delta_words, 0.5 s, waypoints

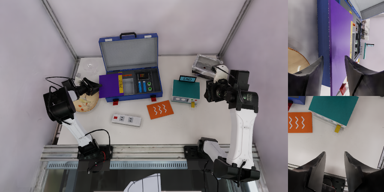R 301 675 398, -18 71 69, 97 0 26, 32. L -332 895 595, 61 35 71, 44 -90 6, 37. Camera 962, -2 86 50, 100 3 0

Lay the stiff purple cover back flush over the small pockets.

R down 1 tipaway 0 open 1 L right 10 down 5 away 17 tipleft 1 close 1
